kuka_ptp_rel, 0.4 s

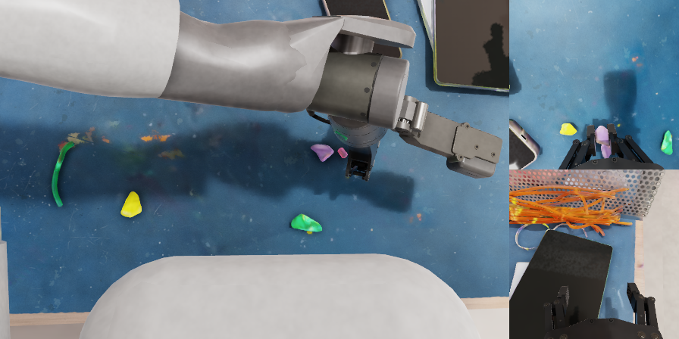R joints -5 16 23 -115 -9 54 48, 474 -324 112, 79 23 -57, 27 -96 -1, 72. L joints -97 3 114 -100 -76 54 -17, 274 -87 42, -4 -17 -98, -97 25 0, 16. Camera 125 10 858, 15 5 -99, 2 -100 -4

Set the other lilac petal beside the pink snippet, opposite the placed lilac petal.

L: PTP_REL {A1 1.77, A2 -0.28, A3 1.79, A4 1.44, A5 1.79, A6 -1.72, A7 0.01}
L: GRIP(9.5)
